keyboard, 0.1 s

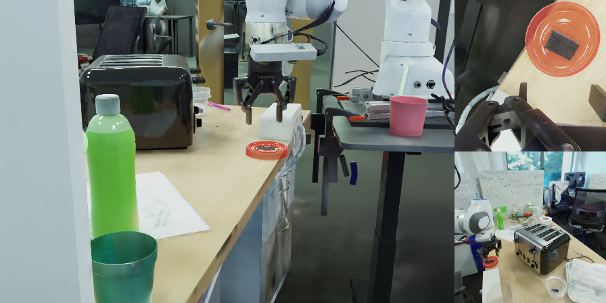R 84 280 1150, 1 100 0, -96 0 -28, 68. Camera 344, 0 29 96, 100 0 0

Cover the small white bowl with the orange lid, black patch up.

> f7 s1 z20
